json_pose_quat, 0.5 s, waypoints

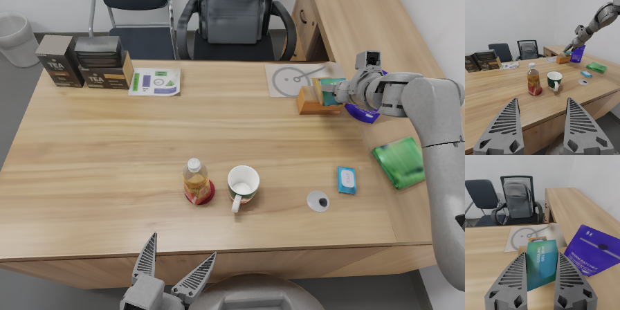R 791 -252 139, 71 -6 -70, -8 -100 0, 78. L 316 206 169, 80 -29 -53, -34 -94 0, 119. Camera 183 145 773, 51 -8 -86, -6 -100 6
{"right": {"position": [0.791, -0.252, 0.139], "rotation": [0.015, 0.921, -0.038, 0.387], "gripper": 0.078}, "left": {"position": [0.316, 0.206, 0.169], "rotation": [0.085, 0.860, -0.151, 0.480], "gripper": 0.119}}

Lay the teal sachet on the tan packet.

{"right": {"position": [0.814, -0.248, 0.128], "rotation": [0.006, 0.921, -0.011, 0.391], "gripper": 0.060}, "left": {"gripper": 0.120}}
